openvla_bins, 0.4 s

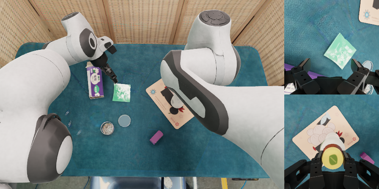R 172 -42 695, 2 41 91, -3 91 -41, 37. L -151 -84 856, 31 58 75, 58 51 -64, 85. Camera 842, -1 -36 -93

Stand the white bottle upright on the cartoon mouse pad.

128 129 130 128 128 128 0 128 128 130 125 126 127 255
